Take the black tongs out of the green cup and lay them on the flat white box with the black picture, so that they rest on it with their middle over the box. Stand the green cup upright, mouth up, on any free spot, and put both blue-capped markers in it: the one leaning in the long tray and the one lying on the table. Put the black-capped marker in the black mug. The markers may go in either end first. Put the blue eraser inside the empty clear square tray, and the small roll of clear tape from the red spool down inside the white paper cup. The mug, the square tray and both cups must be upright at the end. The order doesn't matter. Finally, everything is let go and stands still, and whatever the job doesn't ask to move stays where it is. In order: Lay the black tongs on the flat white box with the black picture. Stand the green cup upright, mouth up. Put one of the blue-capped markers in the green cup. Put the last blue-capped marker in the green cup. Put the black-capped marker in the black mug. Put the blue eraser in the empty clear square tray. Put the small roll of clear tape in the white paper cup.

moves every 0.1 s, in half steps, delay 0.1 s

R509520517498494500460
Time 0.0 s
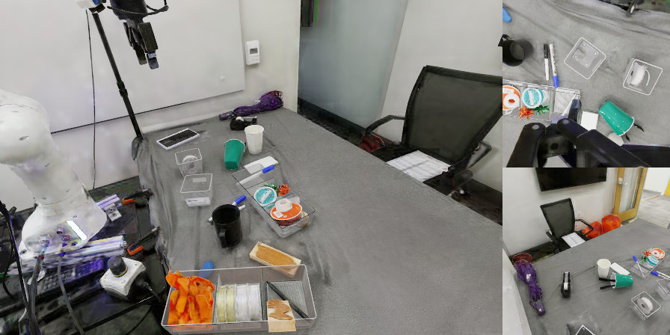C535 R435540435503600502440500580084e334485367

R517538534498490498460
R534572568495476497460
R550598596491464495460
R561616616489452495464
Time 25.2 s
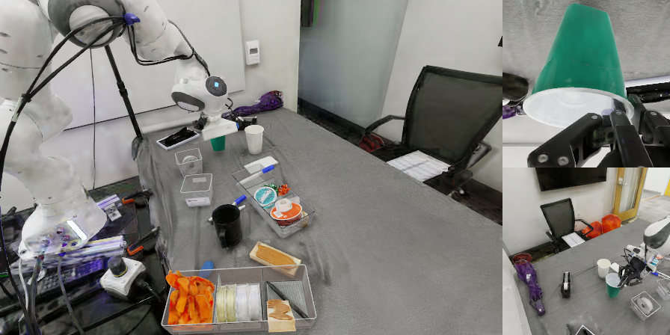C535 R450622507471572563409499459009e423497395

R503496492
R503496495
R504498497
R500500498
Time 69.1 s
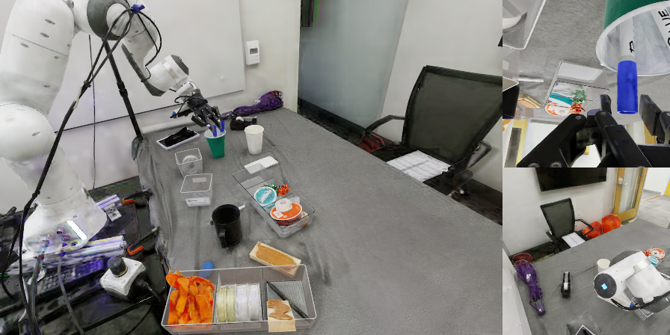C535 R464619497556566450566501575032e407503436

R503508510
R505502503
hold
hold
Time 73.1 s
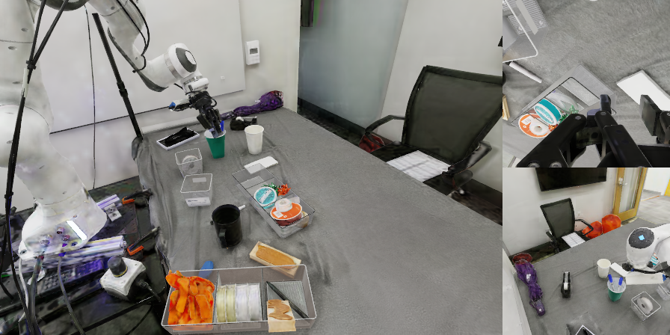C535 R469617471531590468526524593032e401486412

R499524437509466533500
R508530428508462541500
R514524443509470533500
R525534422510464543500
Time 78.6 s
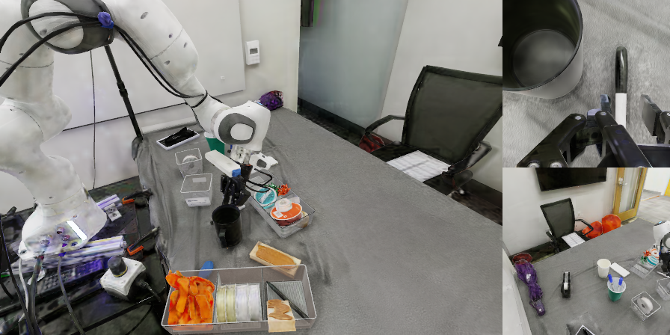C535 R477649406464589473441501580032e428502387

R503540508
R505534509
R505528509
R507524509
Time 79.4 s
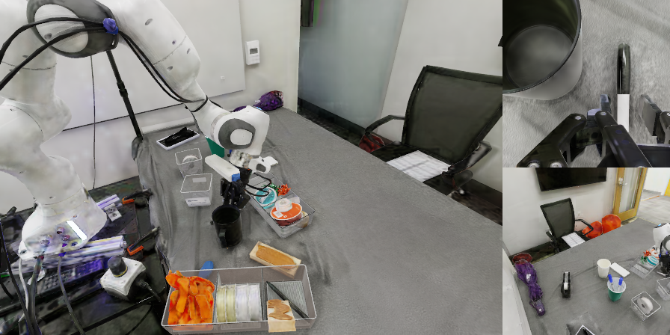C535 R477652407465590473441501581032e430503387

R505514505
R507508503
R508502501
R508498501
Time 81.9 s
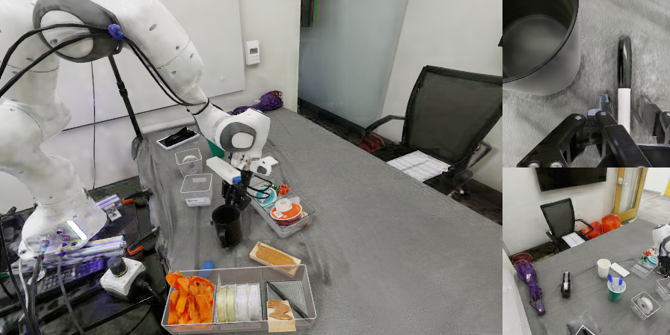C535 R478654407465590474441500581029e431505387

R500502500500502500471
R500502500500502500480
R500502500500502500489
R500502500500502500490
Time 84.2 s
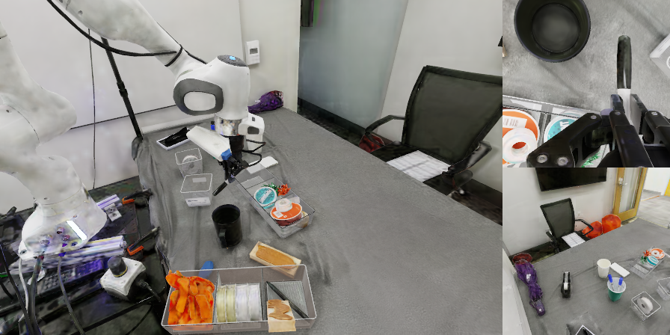C535 R482616408490599510431486571010e396480388

R481442454528478458490
R488452455523480462490
R494458442528480458490
R496468444521482461490
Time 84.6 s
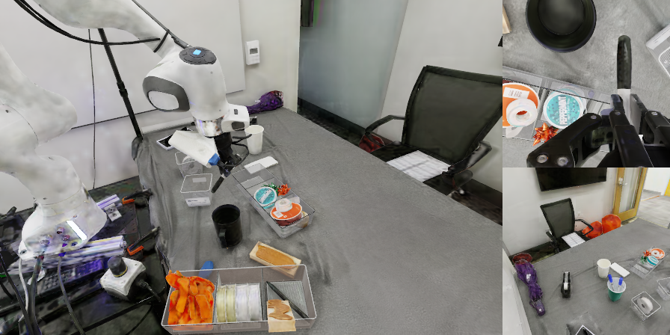C535 R481609405505596528423486563010e383476391

R497474438528480458490
R497480448521482463490
R497492440529480460490
R497502434536476454490
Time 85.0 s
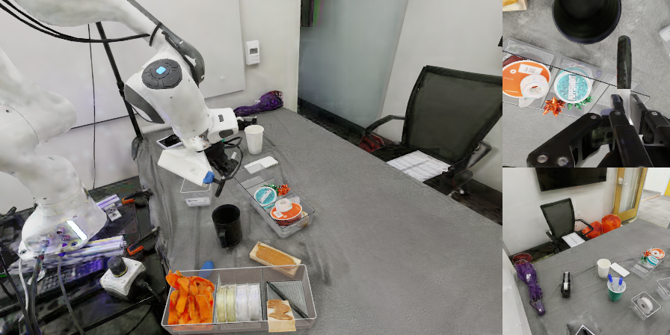C535 R482606397519588543417491555010e380476390

R497508436534476459490
R499516437529480465490
R502516457517486477490
R507510477508492485490
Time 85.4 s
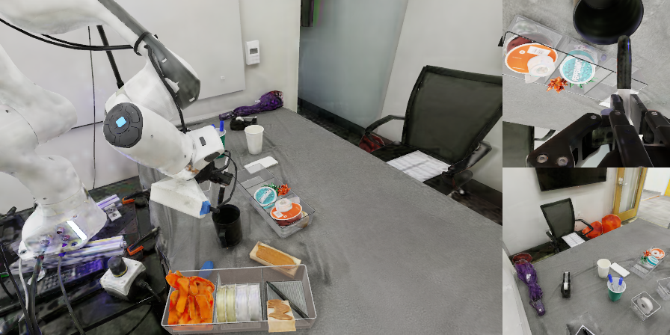C535 R481607389529575560412496547010e383476385

R509504491501494490490
R508500497499494492490
R506498497499496494490
R503498495499496494490
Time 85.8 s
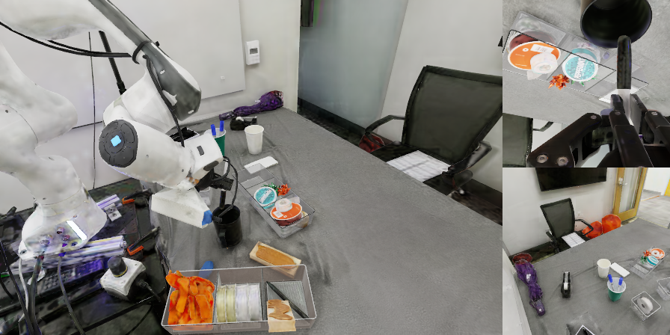C535 R482607388530573561411498545010e385477383

R501500496
R499502496
R499502496
R499502496
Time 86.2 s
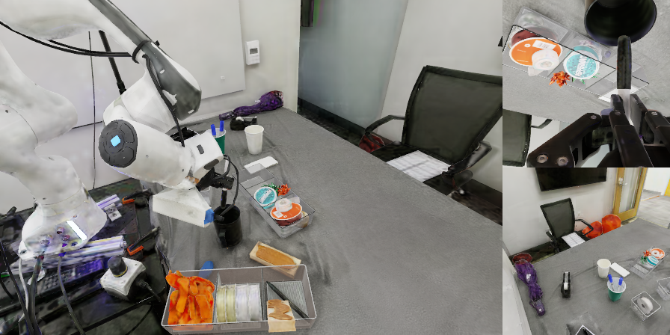C535 R482607388530573561410500544010e385477383

hold
hold
hold
hold
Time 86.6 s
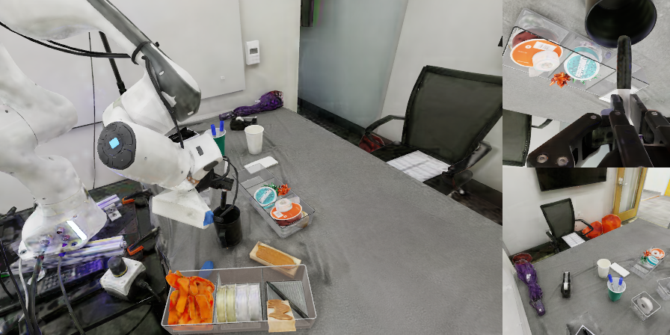C535 R482607387530573561410500544010e385477383

R502526500
R504554499
R504590497
R505618493
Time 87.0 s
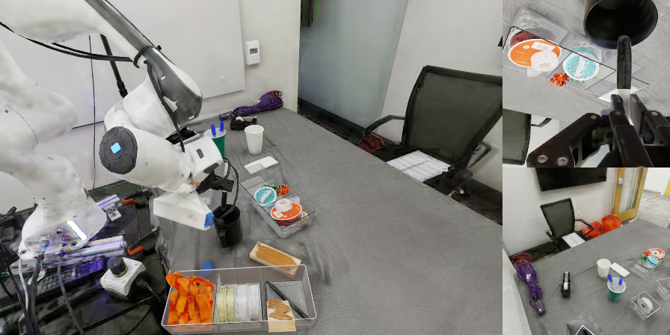C535 R482611388531571563410500544010e389478381

R505616491
R503602492494500503490
R505578491492500503490
R505558491492502501490
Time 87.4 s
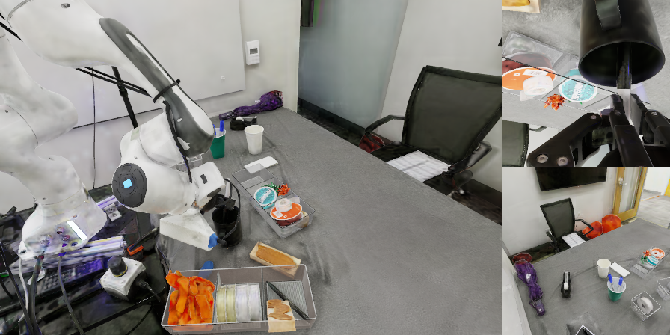C535 R481626388530571564410498544010e400482376

R507536493492502501490
R505522493492500501490
R503514493492500501514
R501510492492500501514
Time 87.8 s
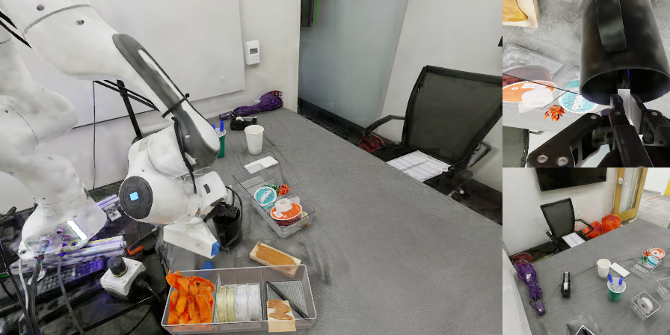C535 R482629388530571564410498544010e404484374

R499508492492500501514
R497508492492500501506
R497508496492500501500
R498506498494500501500
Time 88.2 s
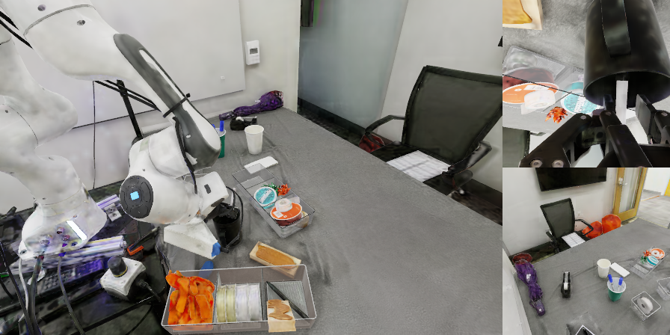C535 R482630387531572562410499545024e404485374

R496504501
R496502501
R496500499
R494500499
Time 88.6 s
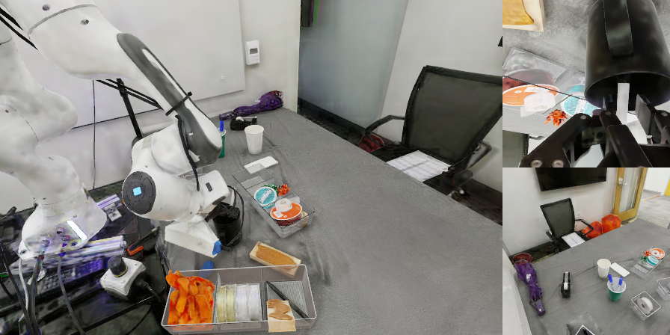C535 R483630387530573561410500544024e404485375

R494500499
R496500499
hold
hold
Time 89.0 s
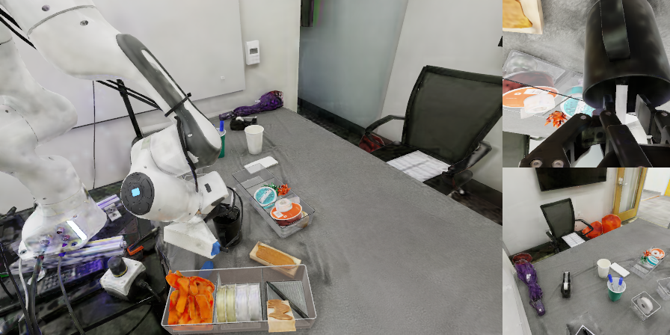C535 R482631387530573561411500545024e404484375

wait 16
R495472493
R490446483
R481418468495498505500
R470398460487498510500
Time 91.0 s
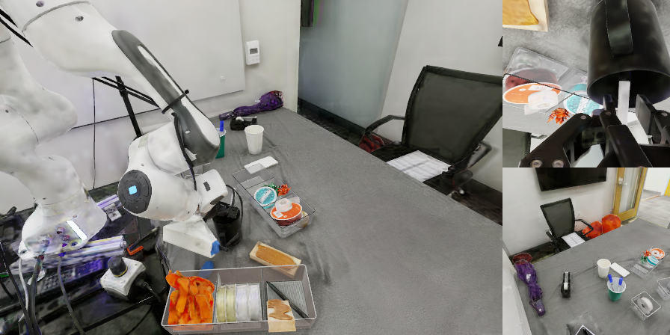C535 R482626385531574560410502544024e400483376

R454418434465494521522
R437446414444490532522
R431508401425488539519
R435554396417490540511
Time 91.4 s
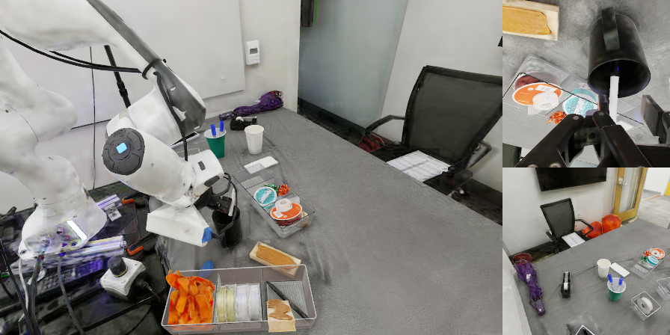C535 R475617372517589543407500538043e389478381

R456560430438494529500
R468582446449496524500
R478598449453496521500
R485598454462496518500
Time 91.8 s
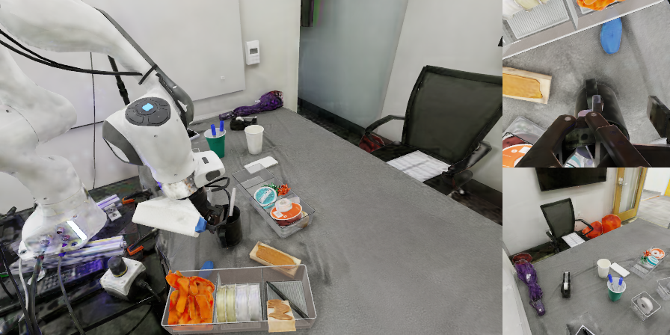C535 R468625361502599513406498533046e389478381

R495592466474498514500
R503566479485502508500
R510542486490502503500
R517524490
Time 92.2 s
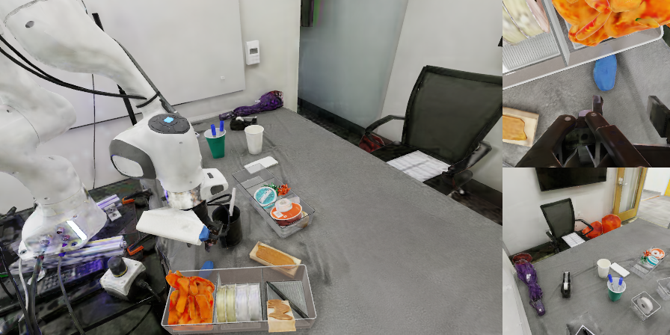C535 R464635358496600503405495532046e396481379

R521514493
R519510493
R519512493
R515512494
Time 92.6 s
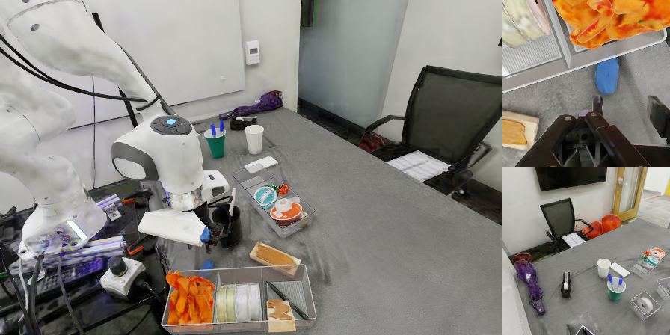C535 R466635358496600501405496532046e398481378

R510512497
R506508497
R502504500
hold
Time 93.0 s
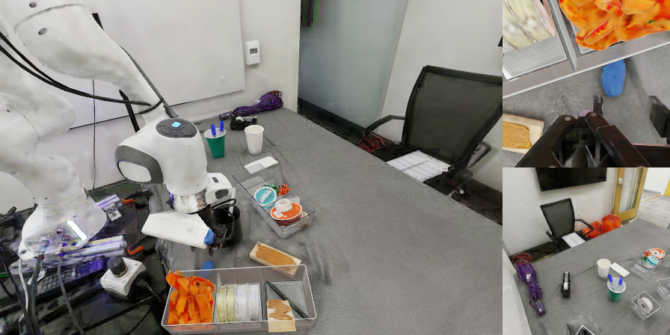C535 R467637357496600501406496533046e400482378

hold
R498496500
R498496500
R498496500
R498496500
R498496500
R498496500
R498496500
R498496500
R498496500
R498496500
R498496500
R496498501
R496498501
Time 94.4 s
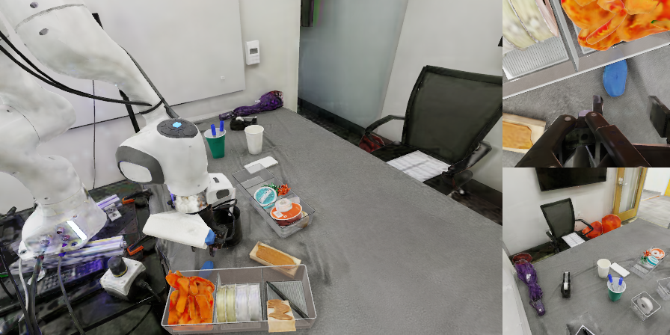C535 R468637357497600501406497533046e400482377

R494500503
R494500503
R494526501
R496552501502498502500
R498576498
R500596498502496500500
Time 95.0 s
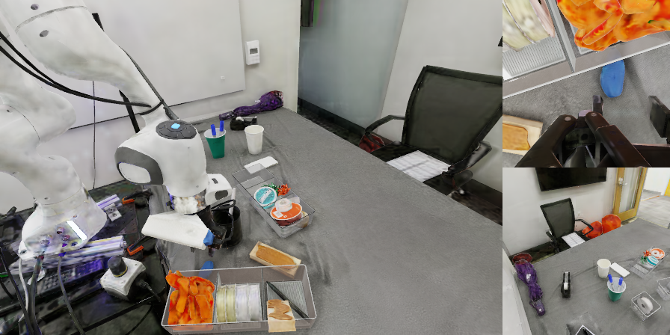C535 R466639358496600501406496533046e402484377

R499592496
R501580496
R505562495
R511550492
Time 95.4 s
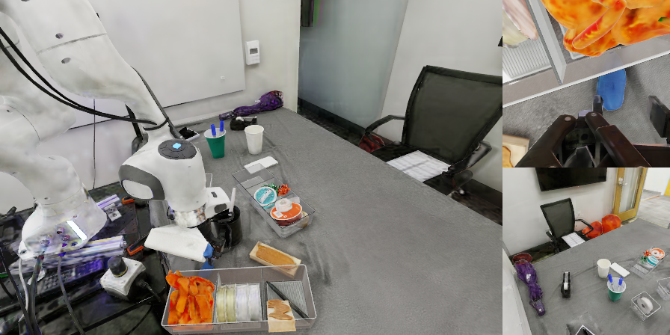C535 R464650358496600501406496533046e409488374

R515542492
R515540492
R515534492
R515528494
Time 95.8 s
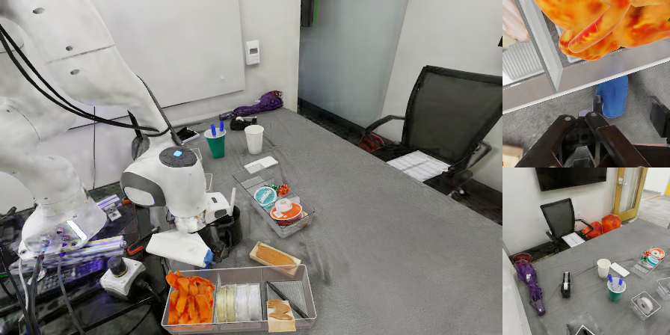C535 R464653358496600501406496533046e412490373

R515524494
R515520494
R513520494
R513520494
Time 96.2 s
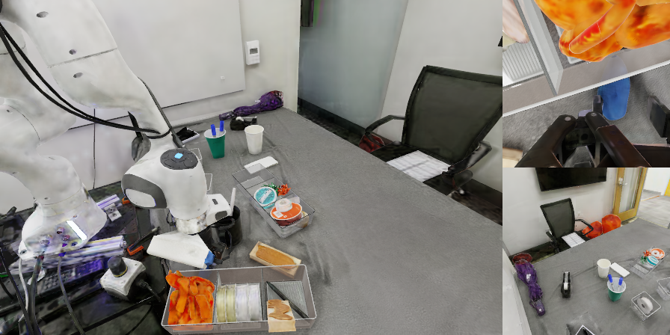C535 R464653358496600501406496533046e413491372

R511518494
R507514495
R506508497
hold
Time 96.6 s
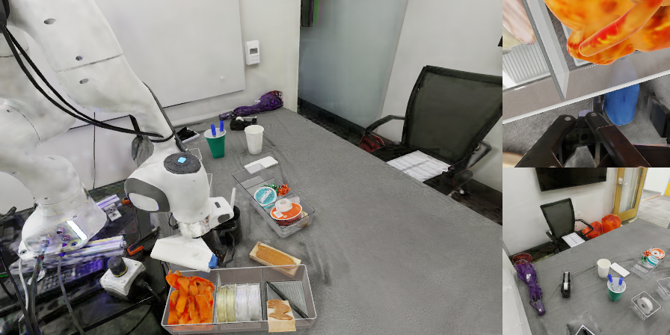C535 R466656357496600501405496531046e415492372

hold
R498496500
R498494500
R498496500
R498496500
R498496500
R498496500
R496496501
R496496501
R496496501
R496496501
R496496501
R496496501
R496496501
R496496503
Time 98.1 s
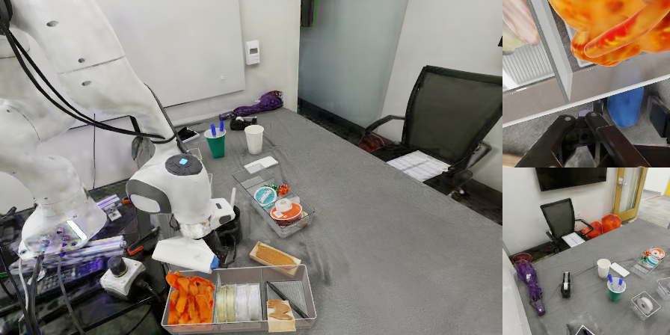C535 R466656357496600501405496531046e416493371

R498498502
R498498500
hold
hold
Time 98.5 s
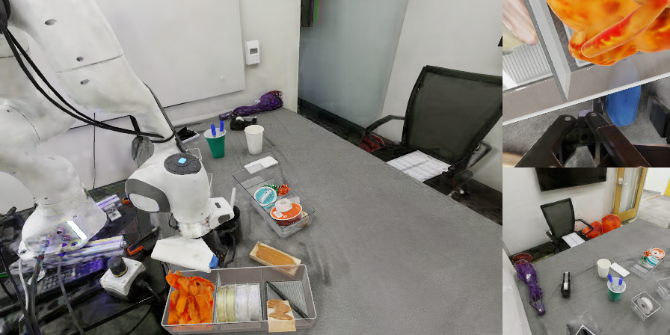C535 R466656357497600501405496531046e415492372

hold
R500502500500500500460
R500502500500500500460
R500502500500500500460
R500500500500500500466
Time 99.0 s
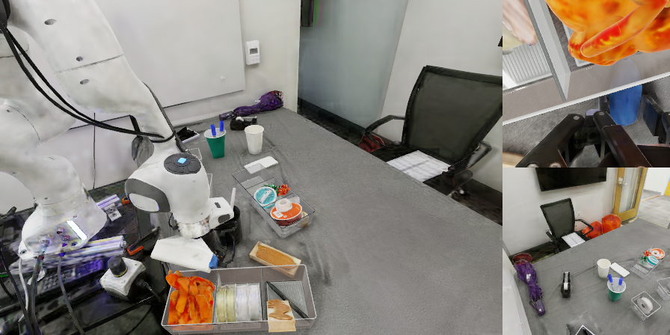C535 R466655357497600501405497531027e415492372

R498502502500500502473
R502504500500500502475
R502504500500500502475
R502504500500500502475
R502504500
R502504500
R502504500
R502504500
R502504500
R502504500
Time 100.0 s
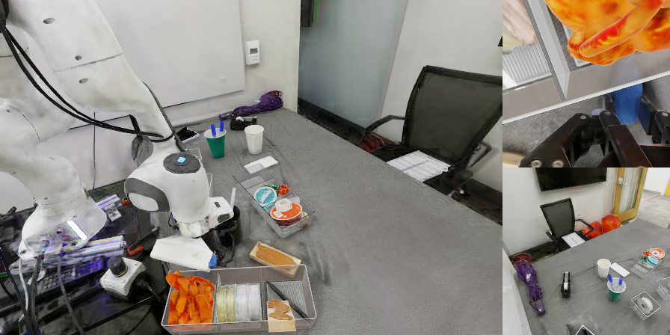C535 R466655357496600501405496531025e415492372

R497490510
R493478519
R488462530
R481446539
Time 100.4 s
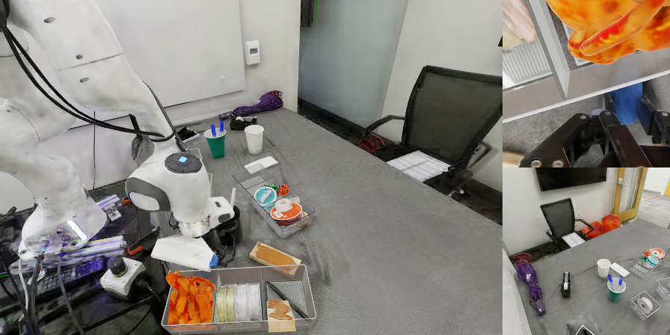C535 R466655358495600501405495530025e414491373

R480412545500506498490
R476384546499510496490
R479348562497520496490
R479326576497526494490
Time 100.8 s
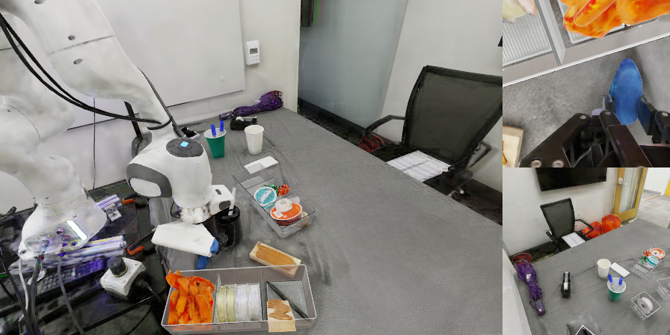C535 R466645363495600501405494532025e405485378

R483326607497534494490
R485338632499540492490
R480384656499546492490
R474426671499548492490
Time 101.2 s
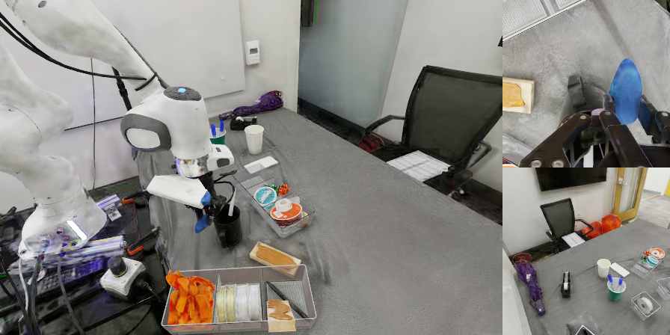C535 R468622381497600501412497547025e387477387

R456480674499546494490
R446516671499544496490
R432540657499536496490
R430552647499526494490
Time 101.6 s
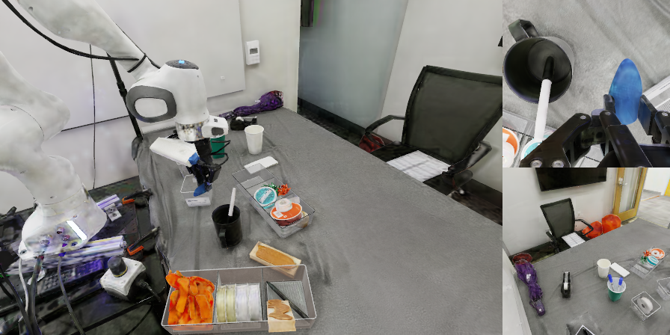C535 R462621408497600500422498563025e380476393

R436554628501518494490
R442550613501512496490
R460536585501510496490
R475524562501508496490
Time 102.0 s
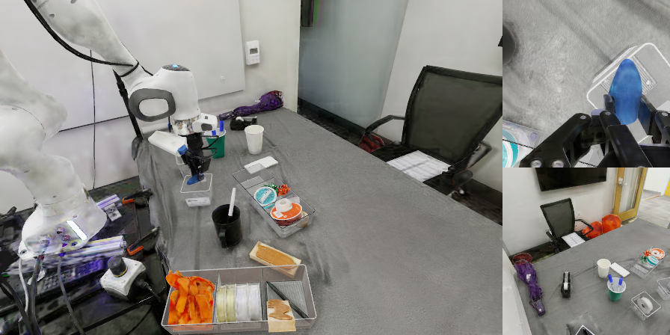C535 R452627428497600499426498567025e382476396

R489514534501506494490
R498508514501504494490
R505504505501504494490
R504502501501504496490
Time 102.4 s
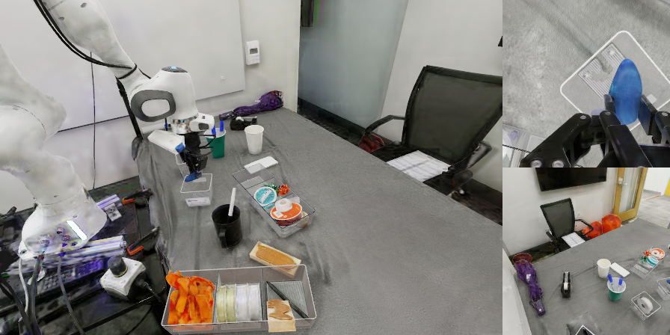C535 R450629431497600499426499568025e383477398

R504502501501504496490
R504502501501504496490
hold
hold
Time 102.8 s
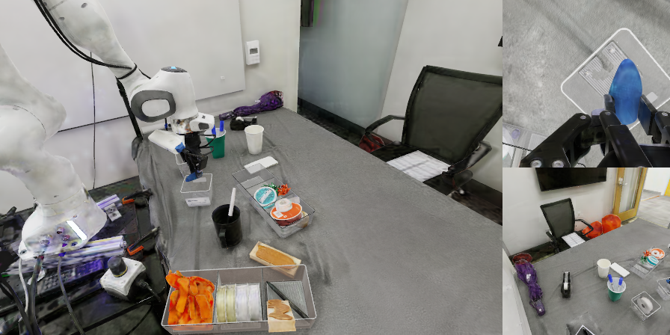C535 R451629432499600500427499569025e384477398

R497502496
R497502494
R497500494
R499500496
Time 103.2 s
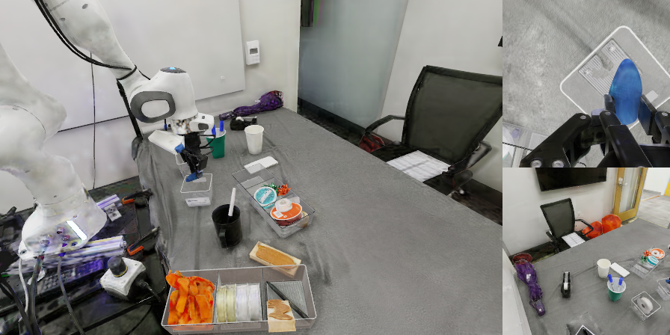C535 R451629432499600500428499569025e384477398

hold
hold
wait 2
R498522498
R493546497
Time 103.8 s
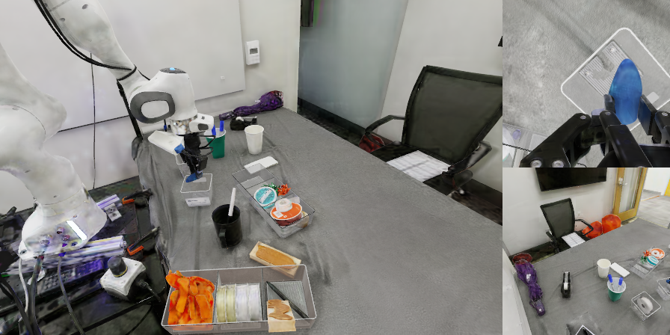C535 R451630432500600499428500569025e386477397

R492578497
R492604499
R494602501
R494592503505502505490
